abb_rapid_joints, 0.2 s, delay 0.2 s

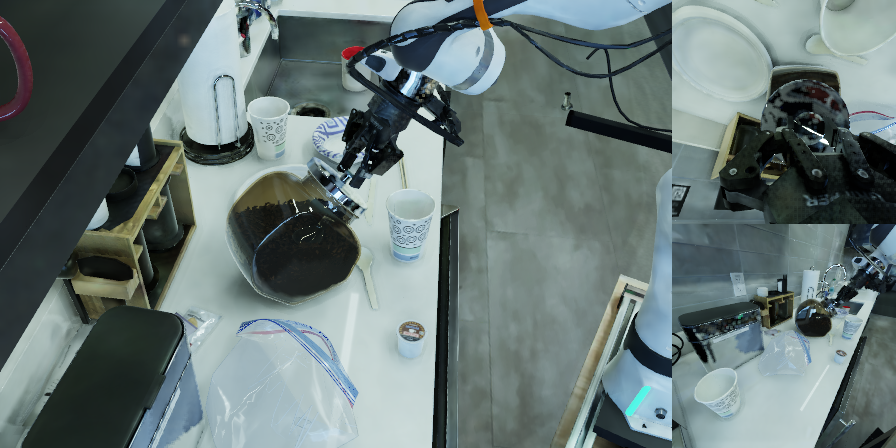R joints 29 -6 -36 -136 43 140 -97, 549 14 183, 31 45 -83, -84 54 -2, 43. Camera 76 858 915, 38 -65 -66, -86 -51 0
MoveAbsJ [29.4,-6.0,-36.1,-136.4,42.7,140.5,-96.5], vmax, fine, tool0;
g_MoveTo 42.7;

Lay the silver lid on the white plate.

MoveAbsJ [28.0,-9.6,-36.1,-137.3,39.2,138.0,-93.5], vmax, fine, tool0;
g_MoveTo 2.4;
